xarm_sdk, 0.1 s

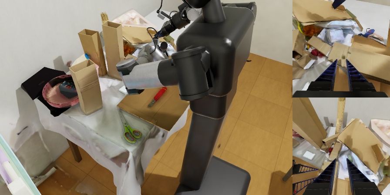R 435 -342 197, 77 25 -59, 28 -96 -4, 36. L 365 -231 103, 36 -67 -64, -88 -47 -1, 31. Camera -185 788 928, 37 -61 -70, -86 -52 0
right.set_servo_cartesian([434.7, -341.8, 197.0, -175.7, -53.5, 12.6])
right.set_gripper_position(296)
left.set_servo_cartesian([364.7, -230.9, 103.4, -179.5, -49.9, -62.5])
left.set_gripper_position(257)

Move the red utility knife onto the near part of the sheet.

right.set_servo_cartesian([434.7, -341.8, 196.9, -175.7, -53.5, 12.7])
right.set_gripper_position(293)
left.set_servo_cartesian([362.6, -227.6, 107.6, -179.3, -50.2, -62.7])
left.set_gripper_position(263)
